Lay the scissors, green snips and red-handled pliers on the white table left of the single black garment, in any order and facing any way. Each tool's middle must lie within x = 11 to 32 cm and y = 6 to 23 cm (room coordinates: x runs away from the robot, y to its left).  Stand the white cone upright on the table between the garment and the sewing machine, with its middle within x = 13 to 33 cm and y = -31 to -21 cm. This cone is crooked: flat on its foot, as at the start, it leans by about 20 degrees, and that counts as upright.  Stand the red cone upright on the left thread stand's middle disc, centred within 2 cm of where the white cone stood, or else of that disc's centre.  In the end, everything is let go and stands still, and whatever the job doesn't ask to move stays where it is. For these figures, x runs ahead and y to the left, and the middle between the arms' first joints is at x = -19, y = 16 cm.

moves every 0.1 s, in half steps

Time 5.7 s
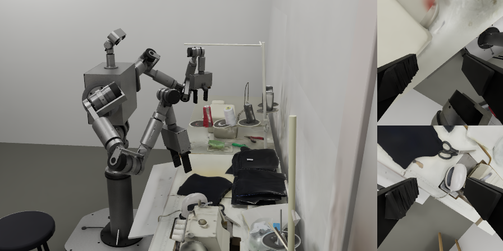C520 R496670593523597498549487414072e453651559 L519669820498600502424500435072e498653847

R503500501500502500500e501502502
R511504503503508498500e502508508
R523508508507514496500e504514514
R534510510508522493500e508520521
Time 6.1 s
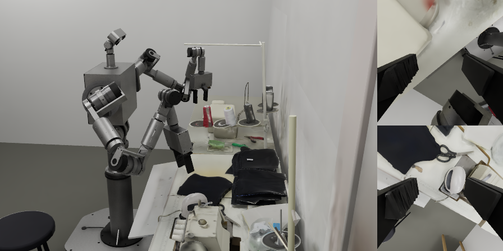C520 R500671594525597498542488410072e454652561 L519669820498600502424500435072e498653847

R543514510509530492500e509524527
R552518509511536491500e510528533
R556522509511540491500e511532540
R560526507512544493500e513534546
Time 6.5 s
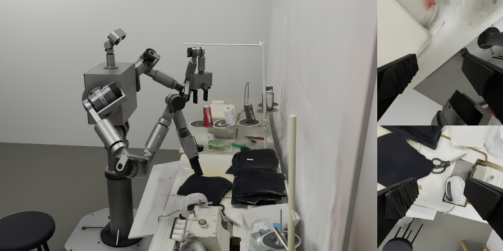C520 R512675595531595497513493401072e456658568 L519669820498600502424500435072e498653847

R563530505514548492500e513536550
R561534501511552491500e511536554
R557538499509554492500e511536558
R554542497508552493500e509534564
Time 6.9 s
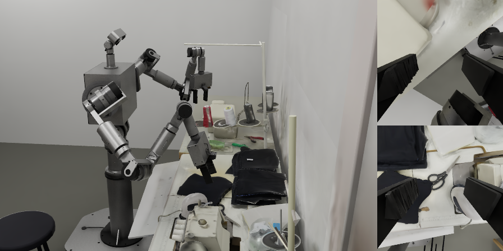C520 R526682594536593490473501404072e459665579 L519669820498600502424500435072e498653847

R546546496503552494500e508534565
R539548496501552495500e507532568
R532548495500550496500e504528570
R525546495497548495500e502526571
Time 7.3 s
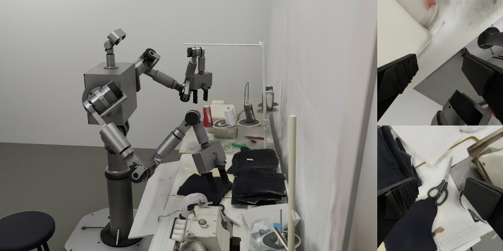C520 R534691591534591476438503422072e460671592 L519669820498600502424500435072e498653847

R517542497494544494500e499524570
R510540497493540495500e497520567
R504536500490536494500e496516565
R501528502488532495500e495514563
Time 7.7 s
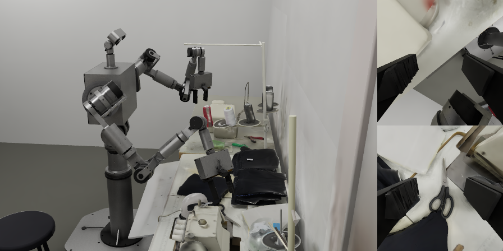C520 R537698588530586459417502444072e460675606 L519669820498600502424500435072e498653847

R498524504488528495500e496510560
R497518506488524495500e493508552
R493514508488520495500e492506546
R495508507490514494500e494506541
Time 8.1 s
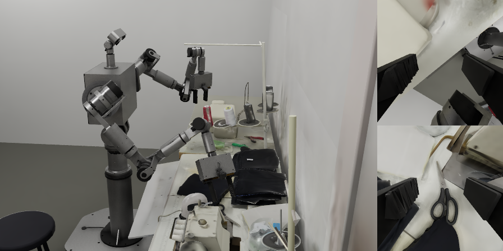C520 R537701588526580446409501459072e459676615 L519669820498600502424500435072e498653847

R495506507494510497500e494504534
R495506507495508499500e496502525
R495504507e497500515
R496504505e499500505
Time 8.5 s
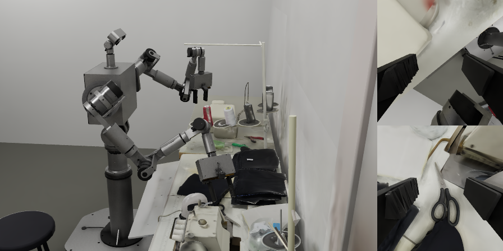C520 R537702589524577442407501463072e458677620 L519669820498600502424500435072e498653847

R498504504
R495502503
R495502503
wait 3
R500512500498502501484
R499524498496502500484
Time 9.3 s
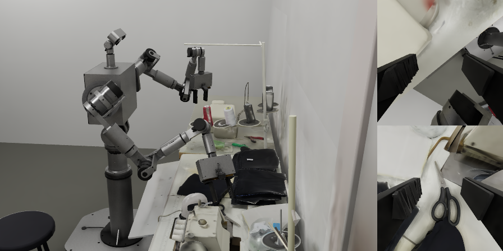C520 R537703589524577441407501464060e458677620 L519669820498600502424500435072e498653847

R496530498496502500494
R495530499
R496528498497502502500
R496528498497504502500
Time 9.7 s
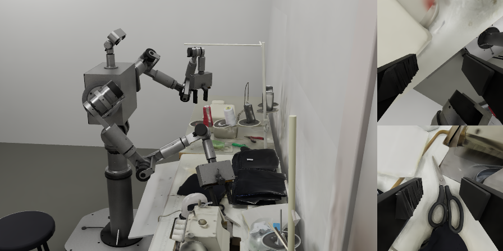C520 R536709589522576439406500466058e455678620 L519669820498600502424500435072e498653847

R496524498
R497520495
R498518492
R496518493e495504484
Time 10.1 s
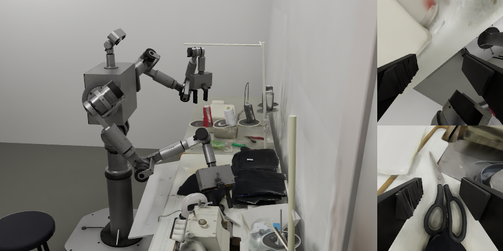C520 R536713588522575438406500466058e454679620 L519669820498600502424500435072e498653847

R496516493e494504482
R497516490
R498516492503500501500
R496516493
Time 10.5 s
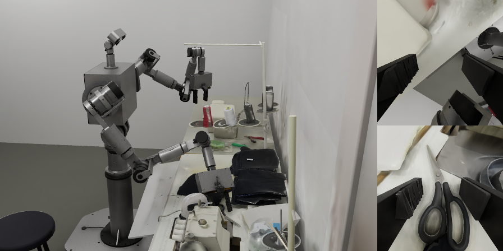C520 R535717587522576439406500466058e453680618 L519669820498600502424500435072e498653847

R498510497500500500460
R499504498500500500460
R500500500500500500467
R500500500500500500469
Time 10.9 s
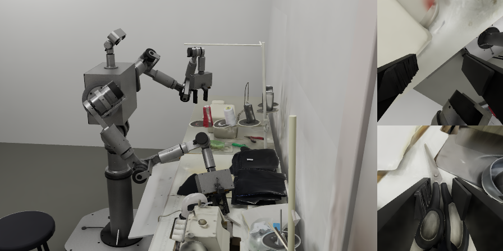C520 R535717586522576439406500466032e452680618 L519669820498600502424500435072e498653847

R500500500500500500469
R499500498501500502469
R504498491
R510496481
R506496487
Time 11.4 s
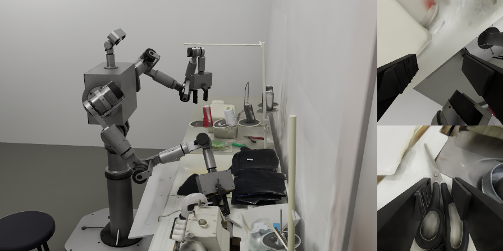C520 R536717584521576439406499466032e453679617 L519669820498600502424500435072e498653847

R502486496
R501476502
R501472502
R501470502
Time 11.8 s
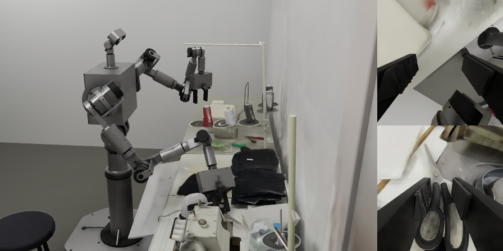C520 R536713584521577439406498466032e455679616 L519669820498600502424500435072e498653847

R501470502
R501472502
R501472502
R501470502
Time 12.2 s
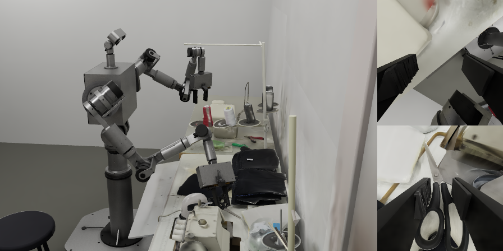C520 R536707585521577439406498466032e457678616 L519669820498600502424500435072e498653847

R503482501
R503494501
hold
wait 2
R513490514499492498490e499500498
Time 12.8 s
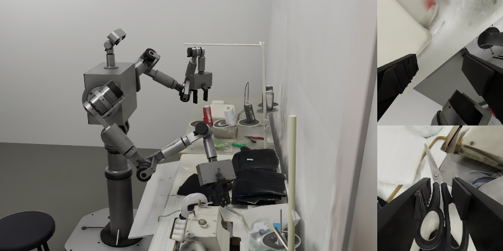C520 R536705585522577439406499465032e458677616 L519669820498600502424500435072e498653847

R540464553497466495490e503500494
R567430607494436490490e505498485
R573406661488410488490e510496481
R551400706480392489490e512494477
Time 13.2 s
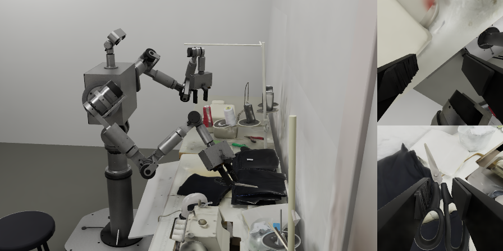C520 R549690612555570456438499422032e459677613 L519669820498600502424500435072e498653847

R510412732471382489490e513494474
R464436732464384493490e513494471
R430464703462396494490e513492474
R422484652469418495490e509494479
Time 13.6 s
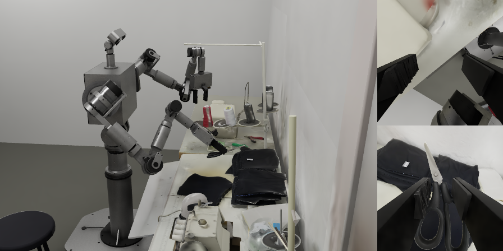C520 R540679658579561497513477404033e461675608 L519669820498600502424500435072e498653847

R442498587480450498490e505496485
R477500532493482500490e503498494
R498500504
hold
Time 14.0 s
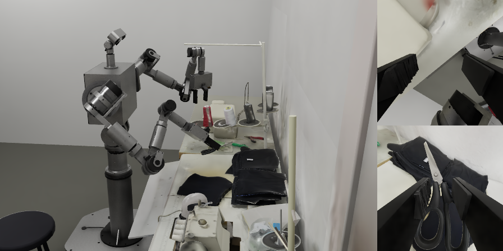C520 R535679666579561505528471408033e462675607 L519669820498600502424500435072e498653847

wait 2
R502514511500494504490e497502502
R508548537500482516490e487508510
R509586564504470528490e476516519
R503604581513464534490e469520523
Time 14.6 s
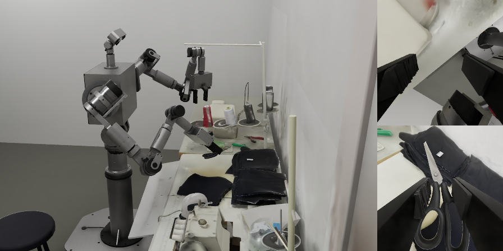C520 R537690675569570519546478414033e459677609 L519669820498600502424500435072e498653847

R498602580520466535490e467518524
R495580568522474526490e473516521
R496548541518486515490e480510514
R497518515508496507490e491504505
